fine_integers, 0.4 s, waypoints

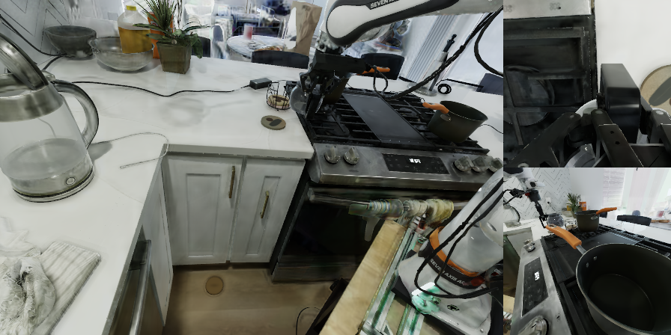R 554 -133 136, 3 -8 -100, 72 69 -3, 27. Camera 196 629 465, 46 -62 -63, -72 -68 14
55404,-13321,13637,12039,28316,-944,2681

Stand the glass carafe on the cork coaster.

59110,-6668,13135,9103,29249,-438,45
